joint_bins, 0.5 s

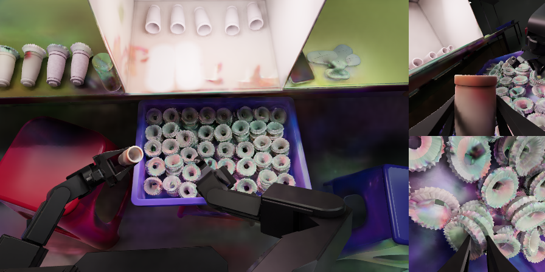R joints -43 44 94 -96 -40 -38 68, 364 -281 -184, 25 -32 -91, 51 -76 40, 19. L joints 12 -13 -24 79 -18 -33 33, 425 4 -60, 44 -89 12, -79 -45 -42, 47. Camera 107 -176 750, 42 -5 -91, -5 -100 3

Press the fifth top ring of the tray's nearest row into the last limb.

123 138 118 105 116 131 132 0 128 128 128 128 128 128 128 7
